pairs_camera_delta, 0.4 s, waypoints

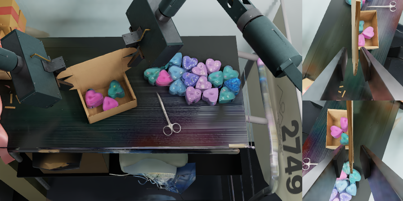R -47 -103 971, -46 49 74, -36 -87 34, 25. L -201 -44 944, 42 18 89, 38 86 -35, 22. Camera 947, 0 -42 -91

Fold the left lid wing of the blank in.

R: position x=-2 y=-1 z=-2 rotation rx=+0.3 ry=-0.2 rz=-0.1 grip=-14 | L: position x=+6 y=+6 z=-2 rotation rx=+0.1 ry=-9.9 rz=-26.0 grip=-14
